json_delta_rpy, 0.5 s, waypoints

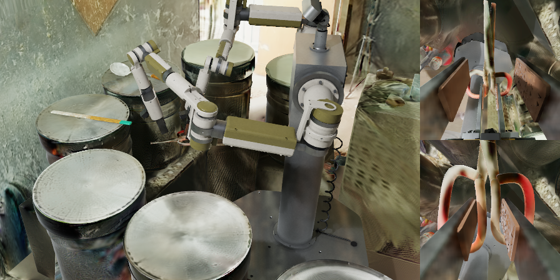R 453 88 933, 24 11 -97, 38 -92 -1, 24. L 543 123 983, -27 -12 -96, 39 -92 0, 46. Camera 163 1613 1967, 11 -82 -56, -99 -13 0

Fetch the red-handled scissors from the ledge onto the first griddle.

{"right": {"grip": 0.00}, "left": {"position": {"x": -14.0, "y": -2.9, "z": -50.1}, "rotation": {"roll": 0.0, "pitch": -0.1, "yaw": 0.0}, "grip": 0.41}}
